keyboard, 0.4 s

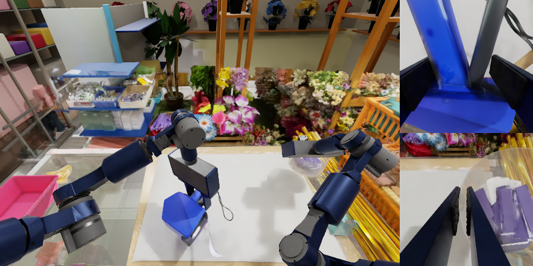R 350 501 550, 1 75 66, 100 0 -1, 7. L -11 539 380, 12 99 -2, 74 -10 -67, 65. Base. Camera 659, -1 58 81, 100 2 0

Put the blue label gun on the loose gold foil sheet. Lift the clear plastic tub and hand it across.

R> x7 L> d43 r15 w4 i5 q9 j2 x40
